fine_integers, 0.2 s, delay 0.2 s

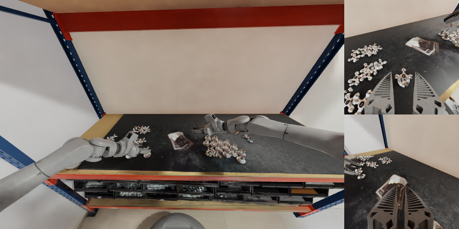R 648 -126 152, 53 63 -57, 76 -64 0, 22. L 520 245 82, 58 -34 -74, -50 -87 0, 75. Base. Camera 59 26 665, 85 3 -53, 2 -100 -2
64761,-12622,15172,-22559,-10510,-11744,2166,51967,24504,8166,26723,-7123,10366,7545,0,0,0

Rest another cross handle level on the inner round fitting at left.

64758,-12633,15162,-22563,-10515,-11749,2292,50896,25612,13100,26740,-7129,10520,7579,0,0,-5
